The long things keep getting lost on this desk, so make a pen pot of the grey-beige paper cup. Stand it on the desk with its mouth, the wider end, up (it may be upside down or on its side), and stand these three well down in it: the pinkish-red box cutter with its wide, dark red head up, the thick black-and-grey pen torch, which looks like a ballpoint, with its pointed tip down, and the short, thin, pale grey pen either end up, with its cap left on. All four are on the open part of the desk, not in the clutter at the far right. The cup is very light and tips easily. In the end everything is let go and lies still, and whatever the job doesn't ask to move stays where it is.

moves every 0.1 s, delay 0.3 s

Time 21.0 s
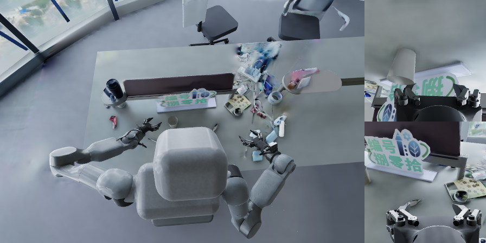C568 R600771340462557573589502545090e577751214 L453796374547557567414511551078e362701279

L462505509494493503500
L462506508493493502500
L462505508493493502500
L462505509494493503500
L462505509494494503500
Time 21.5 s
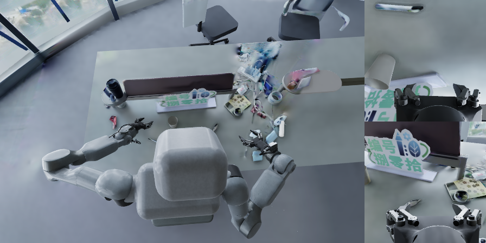C568 R600771340462557573589502545090e577751214 L436799376537568564408515537078e360697274

L462506508493494502500
L460506509493493503500
L460506509494493503500
L461505509494493503500
L460506508493493503500
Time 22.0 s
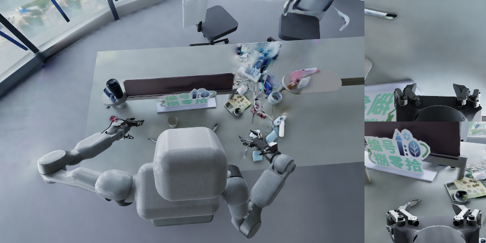C568 R600771340462557573589502545090e577751214 L418802378527577557404516525078e359694272

L461505509494493502500
L462506509494493502500e501504502
L462506508493492503500
L463507508492492503500
L462507508492492503500
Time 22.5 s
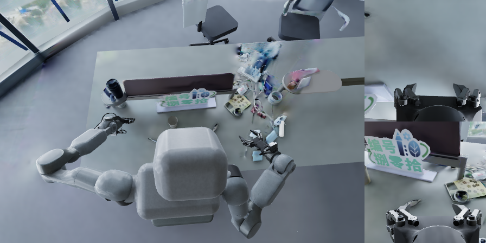C568 R600771340462557573589502545090e577751214 L399805381518585550402514511078e359693273

L460506509493492503500
L460506508492492503500
L462507508491491504500
L466505509492491504500
L472505507493492503500
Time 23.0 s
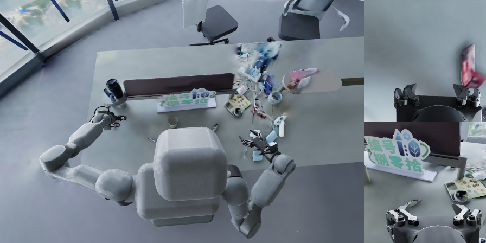C568 R600771340462557573589502545090e577751214 L381809383509592538401511496078e361695278

L479503504496495502500e506494515
L484503503497496502500e506492515
L483504502496496502500
L485505502495496502500
L487504501496496502500
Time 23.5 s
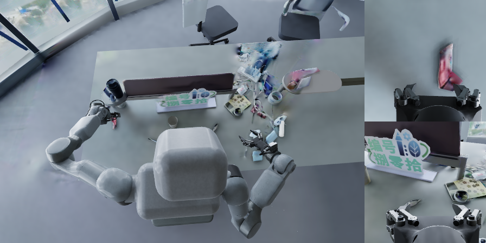C568 R600771340462557573589502545090e577751214 L368812385501596527402506483078e364695286

L489503501497497501500
L491503500498498501500e505491511
L491503500498498501500e505489512
L491502500498498502500
L490502500498498501500
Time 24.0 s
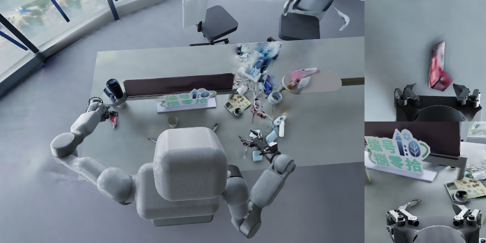C568 R600771340462557573589502545090e577751214 L363814386498598520403503477078e367695292

L493502499
L495502499e504494507
L497502498e503494506
L496500500
L497500500
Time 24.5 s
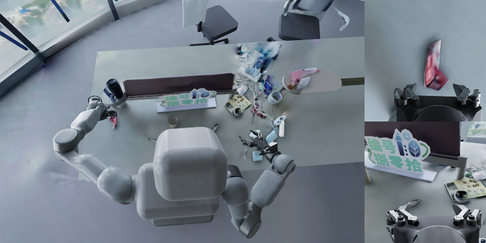C568 R600771340462557573589502545090e577751214 L361815386497598517403502474078e368692296

L498501500
hold
hold
hold
hold
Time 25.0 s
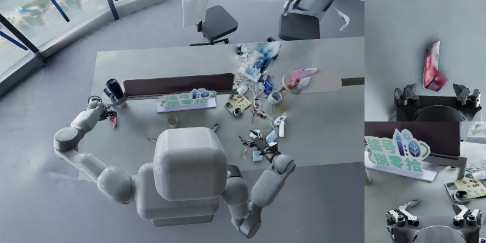C568 R600771340462557573589502545090e577751214 L360815386497598517403501475078e369691297

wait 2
L500502500
L500504499500499501500
L500506498
L501507498e505495509
L501507499e506494511
L497503500
L497503500
L499504500
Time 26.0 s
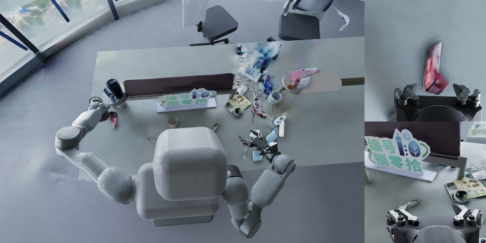C568 R600771340462557573589502545090e577751214 L361818386496598517404501473078e370691299

L500506499499499500500
L499506499e507497510
L499506499e507495511
L497503499
L498503499
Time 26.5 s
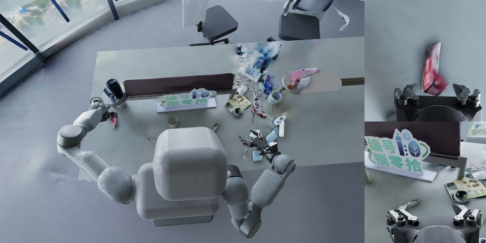C568 R600771340462557573589502545090e577751214 L361820386496599517404501472078e372691301

L499504501
L500506500
L499507499e507499508
L499507499e507498509
L497503500
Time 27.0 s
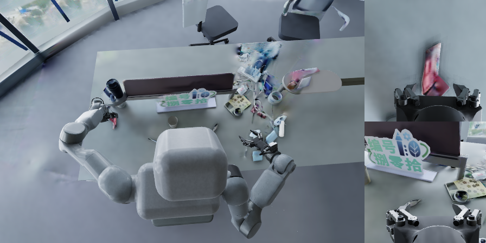C568 R600771340462557573589502545090e577751214 L360822386496599517404500473078e374690304

L498503500
L499505499
L500500500
L500500500
hold
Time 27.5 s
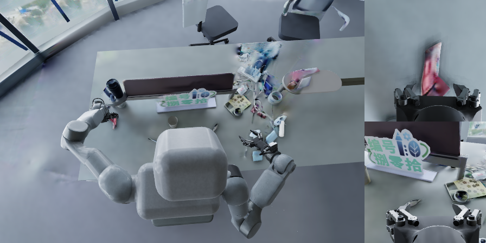C568 R600771340462557573589502545090e577751214 L359824387496598517404501472078e375690307

hold
hold
L501499496
L501496494
L501497495500500500460
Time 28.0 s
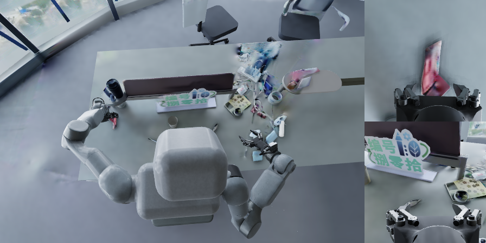C568 R600771340462557573589502545090e577751214 L359824387496598517404500473078e376690307

L501498498500500500460
L501500500500500500468
L500500500500500500486
L500500500500500500486
L500500500500500500486
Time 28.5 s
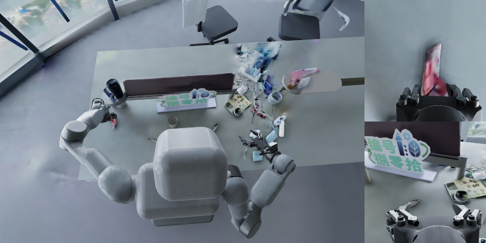C568 R600771340462557573589502545090e577751214 L360823385496599517404500473049e374689306

L500488500
L500477500
L501471501
L502472500e496476496
L503484500e500483500
L501495501
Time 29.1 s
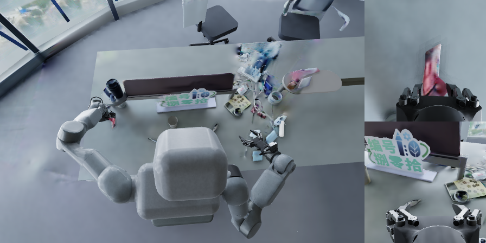C568 R600771340462557573589502545090e577751214 L359817385495599517404500472049e373686304

L503501499
L502500500
hold
hold
hold
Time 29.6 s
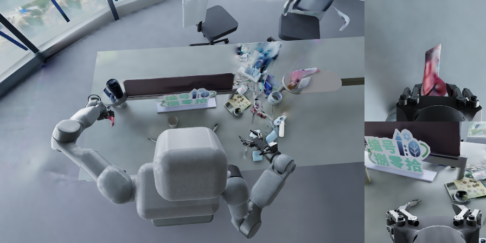C568 R600771340462557573589502545090e577751214 L360812385495599516404500472049e372680303

L509495500504503498490
L516491499507506496490
L525490496509509494490
L532489496511512494490
L537489495511512493490
L539489494511511493490
L527492496507507495490
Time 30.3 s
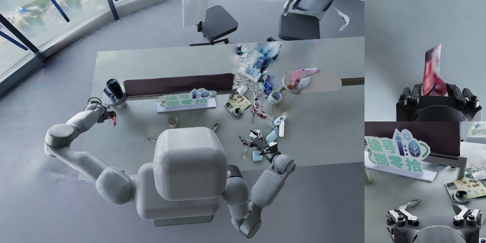C568 R600771340462557573589502545090e577751214 L366808386502596528402507483049e368678296

L527492495506507496490
L531489498509508496490
L533491495508508495490
L533491494507508495490
L534489496508508495490
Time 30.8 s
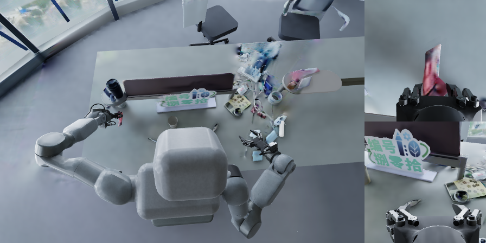C568 R600771340462557573589502545090e577751214 L382803385516589543401517502049e363676286

L536490495508508495490
L536490495508507495490
L537491494507507496490
L537491494507508496490
L523494497505505497490
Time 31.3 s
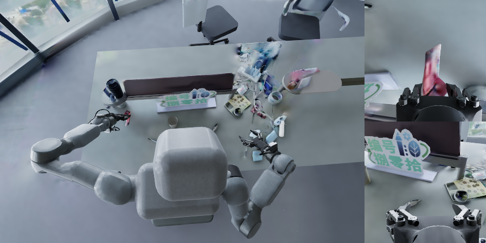C568 R600771340462557573589502545090e577751214 L399797384529580553404522519049e360677281

L522494496504504497490
L529490497506506496490
L537489496508508495490
L523494497505505498490
L524495496504505498490
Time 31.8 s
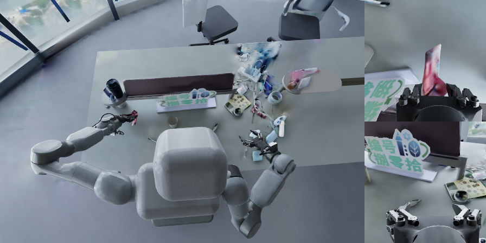C568 R600771340462557573589502545090e577751214 L414793383539571558408525532049e360678280

L531491498506506496490
L537490496507507495490
L523494497504505498490
L523494496504505498490
L530491497507506496490e502508505
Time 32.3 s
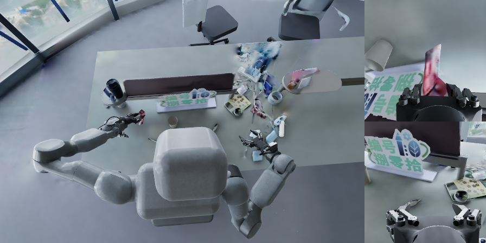C568 R600771340462557573589502545090e577751214 L429789382549562561414525544049e361680282

L537490495508508495490e503510508
L522495497504505498490
L523494498505505498490
L530491498508506496490
L537491496508508495490
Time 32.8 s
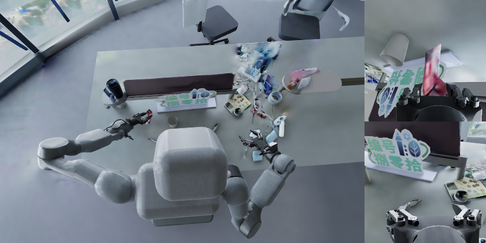C568 R600771340462557573589502545090e577751214 L443785381559552561421524556049e362683286

L521495497504505498490
L521495498505505498490
L529492498508507496490e505515507
L532493497508508496490e506519507
L530492499509508495490
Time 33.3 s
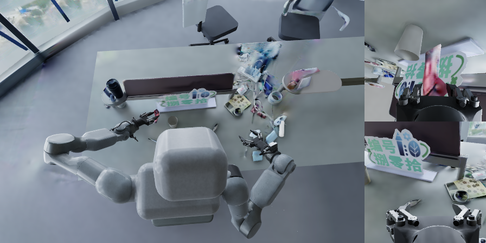C568 R600771340462557573589502545090e577751214 L457781380568541560429520567049e365686291

L533492499510509494490
L525495499508507496490
L519497499508507497490e504522500
L519496500508507496490e503526497
L516497502507505496490
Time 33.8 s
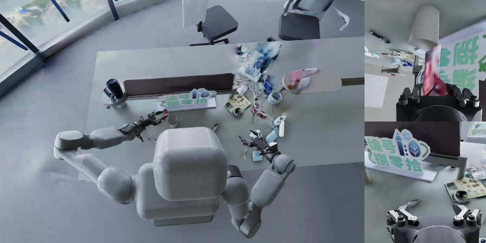C568 R600771340462557573589502545090e577751214 L473777378579527555441515579049e369693297

L510498502505503498490
L509499501504503499490e502517495
L509500500504504498490e502521493
L507500502504503498490
L505500503504502499490
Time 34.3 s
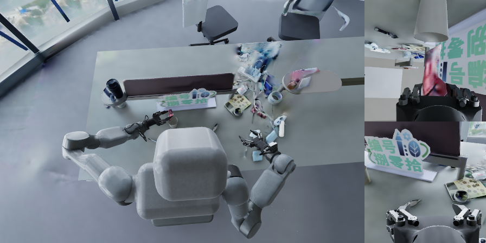C568 R600771340462557573589502545090e577751214 L482775377587516548451507587049e372702298

L506499502503502498490e502515494
L505500501502502499490e501519490
L503501502502501499490
L503500503503501499490
L503501501
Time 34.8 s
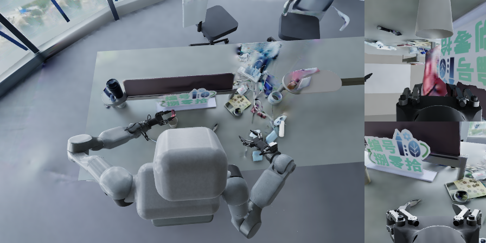C568 R600771340462557573589502545090e577751214 L487775377589511543456503590049e373709296

Le500511493
Le499510492
L498500502
L499500502
hold
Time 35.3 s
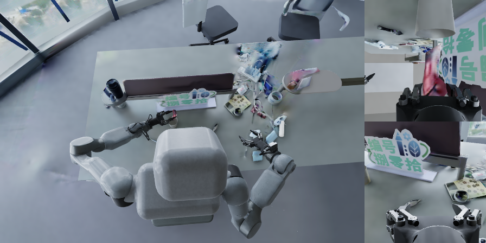C568 R600771340462557573589502545090e577751214 L488775377590509543457501590049e374713294

hold
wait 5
L500512499500501498490
L500525498499501497490
L500532499
L499530500e511528490
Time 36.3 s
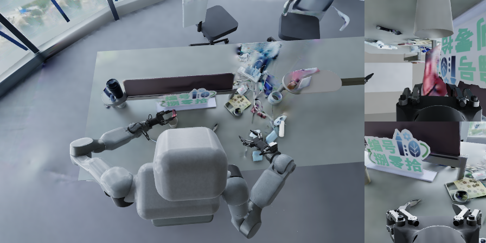C568 R600771340462557573589502545090e577751214 L488776377590507542457501591049e375716293

L500526500e509529486
L498523502
L499517502
L500514501
L500510501e506518488
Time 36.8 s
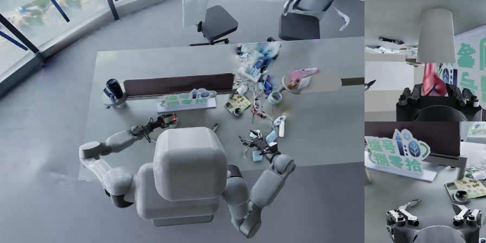C568 R600771340462557573589502545090e577751214 L488789376591507542458503591049e380726292

L501508501e505519484
L499505503
L500503502
L501501500500500500514
L501499500500500500512e501506493
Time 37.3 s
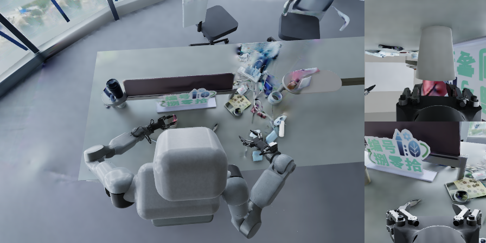C568 R600771340462557573589502545090e577751214 L488796377590507542458503591049e383733288

L501499500500500500509e501506493
L501498500
L502498499
L502498499
hold
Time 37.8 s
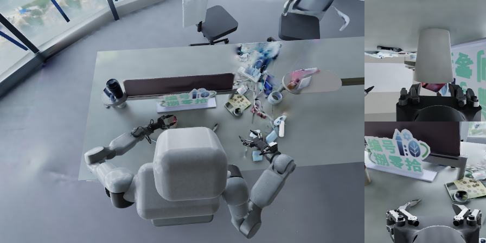C568 R600771340462557573589502545090e577751214 L487796377590508542457503590060e384735287

L494490497
L487479495
L481467494500502502476
L482457493500505504476e473476483
L483449492500509507484e473470485
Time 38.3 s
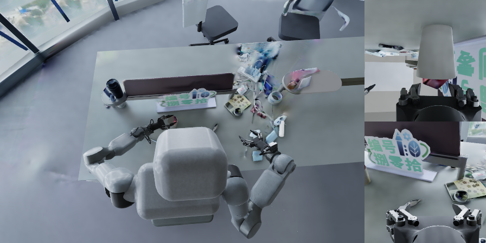C568 R600771340462557573589502545090e577751214 L485793375590508542458503590060e380731285

L484447492499512509500
L491465497500508505500
L499485501
L502502496
L501502498
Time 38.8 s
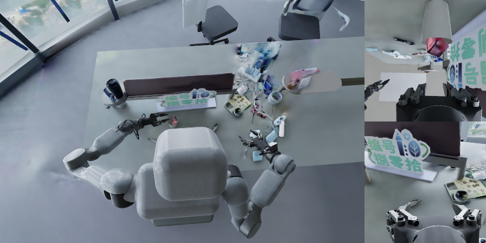C568 R600771340462557573589502545090e577751214 L477773372594519530469502595037e369720280

L501502498
L501501498
hold
hold
hold
hold
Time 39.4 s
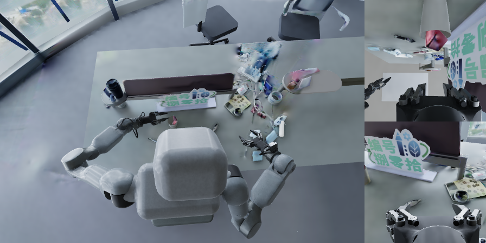C568 R600771340462557573589502545090e577751214 L477772372594519529470501596037e369718280

L503502498e500500501
L514507491499503503500e502499507
L528512482497508507500e505497515
L539516473496512510500e509495524
L543522465497515513500e511491530
L540529457497517517500e513486535
L532534452498518521500e515481538
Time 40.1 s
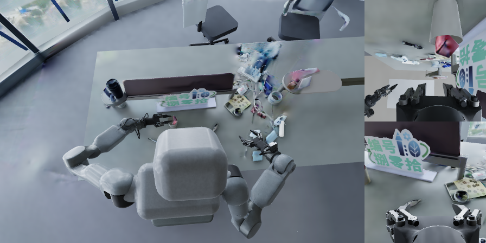C568 R600771340462557573589502545090e577751214 L487778365594529518480504598037e371716286

L518538451501519525500e516475539
L501541454503519528500e518469539
L482541461506518530500e519463537
L463539471508517531500e519459534
L448533483510515531500e519457529
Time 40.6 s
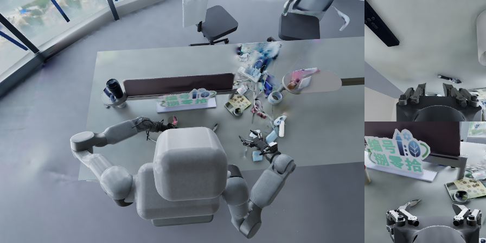C568 R600771340462557573589502545090e577751214 L500796344578562491507505600037e377708302

L437526496512513530500e519456524
L433517505512511528500e518457519
L435508511511509525500e516461515
L444501514510507520500e514467510
L457497513508505514500e510474506
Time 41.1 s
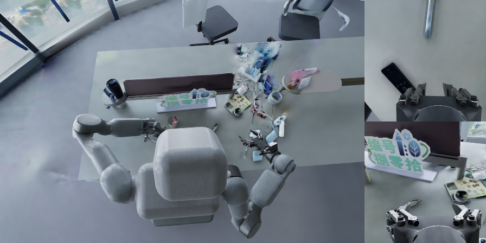C568 R600771340462557573589502545090e577751214 L472815333523597490533502594037e387687318

L474497508505503508500e506485503
L490498503502501504500e503494501
hold
hold
L502499502
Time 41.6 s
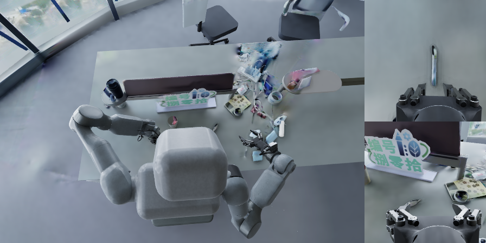C568 R600771340462557573589502545090e577751214 L453815337499600499540501592037e391675322

L502499502
hold
hold
hold
L500509501500501499500
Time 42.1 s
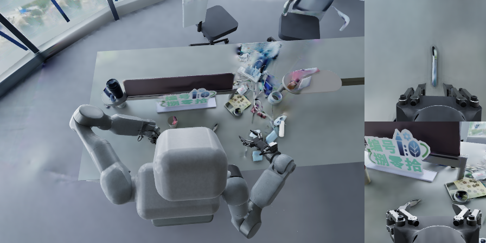C568 R600771340462557573589502545090e577751214 L453815337499600499540501592037e392675323

L500517501500502499500
L498518499e516502510
L498515499e518497511
L497510501
L497508501
L498505499500500500463
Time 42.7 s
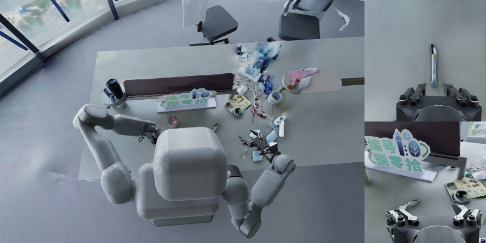C568 R600771340462557573589502545090e577751214 L454820337501600499541500591037e395676325

L498503500500500500463e505497503
L499502500500500500476e505497503
L498501501501501500493
L498500501500500500493
L498500500500500500493
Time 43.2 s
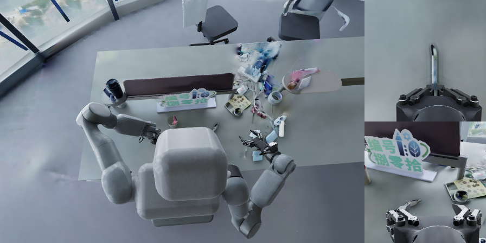C568 R600771340462557573589502545090e577751214 L453823337500600499542500591008e398676327

L499487500
L500474501
L503458502496497495493
L505448504493493490493
L507444513493492488493
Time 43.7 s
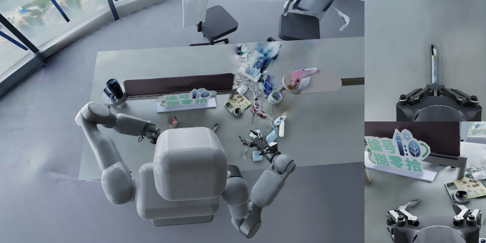C568 R600771340462557573589502545090e577751214 L453818338500600500542500591008e395672324

L510444513493493487493
L511445519494492487493
L511446523494492488493
L514448527494493489493e493486488
L515449530494493489493
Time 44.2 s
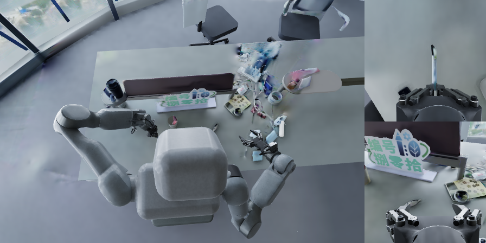C568 R600771340462557573589502545090e577751214 L456794340520597488531506595008e386660314

L508471521498496494493
L501491511
hold
hold
hold
